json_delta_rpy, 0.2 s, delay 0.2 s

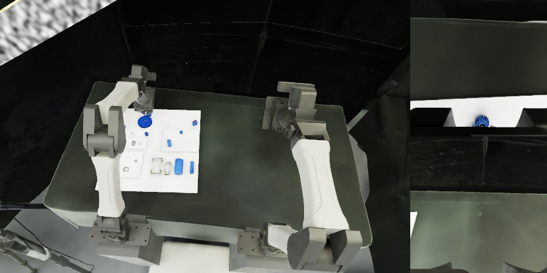R 345 -246 242, 76 0 -65, 0 -100 -1, 72. L 492 252 34, 42 1 -91, 0 -100 -1, 26. Camera -118 -25 899, 51 2 -86, 7 -100 3

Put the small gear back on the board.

{"right": {"grip": 1.00}, "left": {"position": {"x": -0.6, "y": 0.0, "z": 0.6}, "rotation": {"roll": 0.0, "pitch": -0.1, "yaw": 0.0}, "grip": 0.37}}
